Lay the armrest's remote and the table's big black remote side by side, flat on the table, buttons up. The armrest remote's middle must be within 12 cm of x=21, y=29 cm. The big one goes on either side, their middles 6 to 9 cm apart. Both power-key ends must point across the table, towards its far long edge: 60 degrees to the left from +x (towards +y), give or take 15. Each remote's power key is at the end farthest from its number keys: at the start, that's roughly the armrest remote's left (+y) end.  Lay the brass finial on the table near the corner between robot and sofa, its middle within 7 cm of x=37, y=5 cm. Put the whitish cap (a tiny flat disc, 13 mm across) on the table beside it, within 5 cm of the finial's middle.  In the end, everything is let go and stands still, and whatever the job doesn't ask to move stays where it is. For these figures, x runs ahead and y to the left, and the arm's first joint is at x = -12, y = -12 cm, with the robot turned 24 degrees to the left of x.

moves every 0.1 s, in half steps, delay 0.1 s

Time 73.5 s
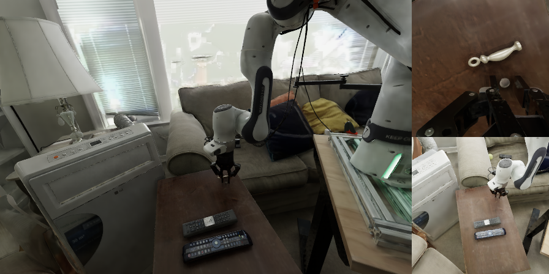C525 R513631402500600500597500478022e566468401

R512356501
R519352501
R523356499500498493500
R528382496500496493540
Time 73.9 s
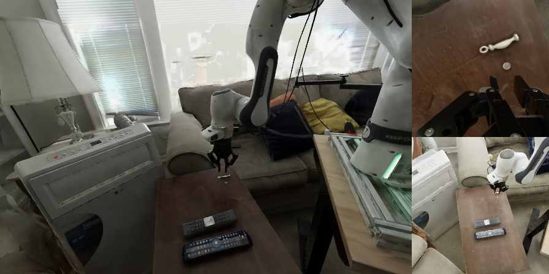C525 R510616402497600500597503476022e574457400

R529406494500496493540
R528440493498496493540
R525464493498498493540
R519480494498498493540
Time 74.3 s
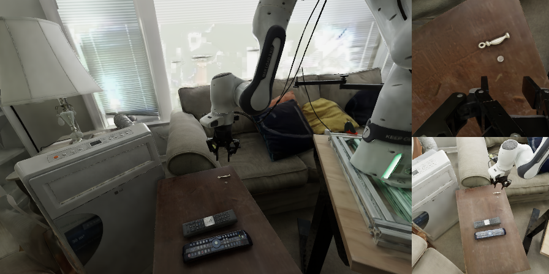C525 R511601403498600501597503477046e582446397

R516486495498498493533
R512486494496498495524
R511486496496498495516
R508486499498498496507
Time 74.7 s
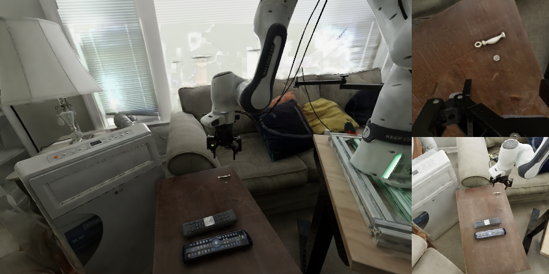C525 R512601402499600500597501477080e582446397

R507488500
R504492501
R501496498
hold
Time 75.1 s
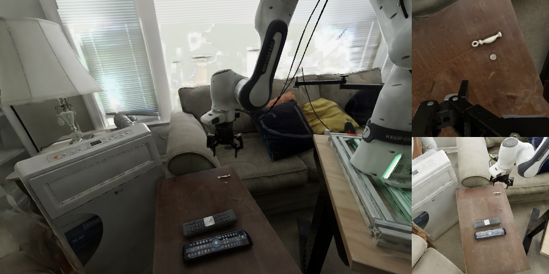C525 R513599402500600500598500478083e584444396

hold
hold
hold
hold
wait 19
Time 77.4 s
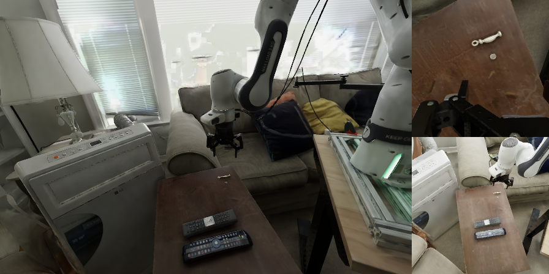C525 R513599402500600499598499478083e584444396

hold
hold
hold
hold
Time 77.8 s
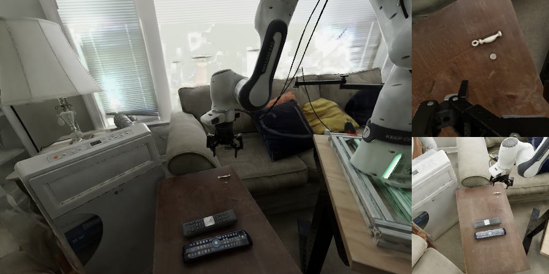C525 R513599402500600499598499478083e584444396

done
